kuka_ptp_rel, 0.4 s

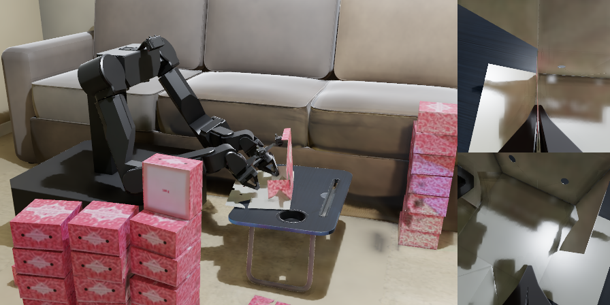R joints -23 5 18 -85 -16 20 67, 506 -57 288, 50 37 -78, 62 -78 3, 0. L joints 35 -3 -50 77 15 62 -63, 541 69 297, 65 16 -74, 26 -97 2, 2. Camera 992 -1665 1029, -32 88 -34, 94 34 0

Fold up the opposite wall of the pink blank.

R: PTP_REL {A1 -1.29, A2 -1.13, A3 0.90, A4 4.04, A5 1.73, A6 -0.99, A7 -1.25}
L: PTP_REL {A1 0.02, A2 0.23, A3 0.03, A4 -0.30, A5 -0.17, A6 0.47, A7 -0.14}
L: GRIP(0.0)
